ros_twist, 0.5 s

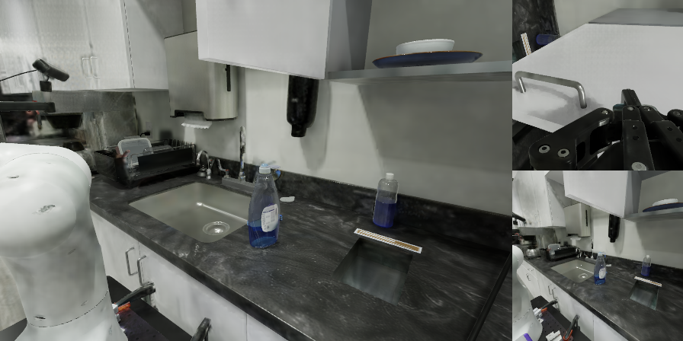R 159 -161 856, 87 -24 -42, 41 -11 91, 0. Camera -118 -450 558, 80 53 -27, 56 -83 1

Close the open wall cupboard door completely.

twist: {linear: {x: -0.001, y: -0.107, z: 0.000}, angular: {x: 0.00, y: 0.00, z: 0.00}}
gripper: {position: 0.000}
